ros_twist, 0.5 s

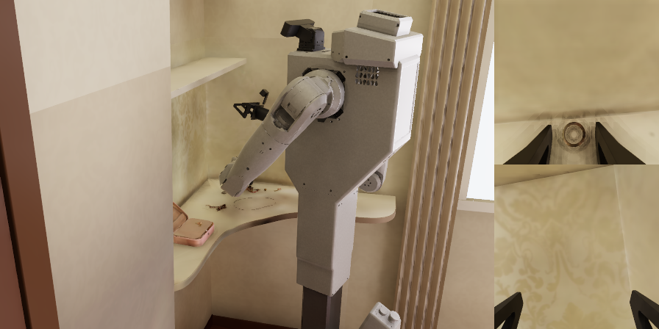R 537 -172 420, 94 21 26, 27 -94 -20, 90. L 577 -279 13, 31 -70 -64, -94 -32 -11, 35. Camera -704 1462 891, 56 -76 -34, -81 -59 0

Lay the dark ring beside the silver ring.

right_twist: {linear: {x: 0.000, y: 0.000, z: 0.000}, angular: {x: 0.00, y: 0.00, z: 0.00}}
right_gripper: {position: 0.089}
left_twist: {linear: {x: -0.003, y: -0.001, z: -0.001}, angular: {x: 0.00, y: 0.00, z: -0.01}}
left_gripper: {position: 0.018}
